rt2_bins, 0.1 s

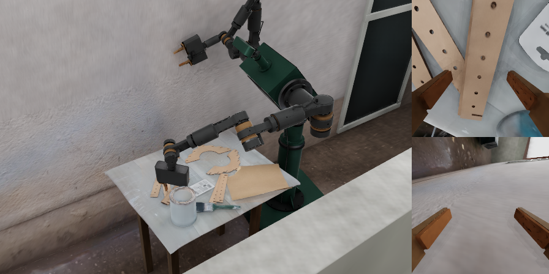R 377 -397 367, 94 0 -35, 35 0 94, 72. L 601 242 28, -5 -12 -99, -81 58 -3, 64. Camera 914 1539 1224, -28 -78 -56, -94 34 0

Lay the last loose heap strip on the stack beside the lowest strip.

0 128 128 128 128 128 128 0 133 114 132 125 131 154 1
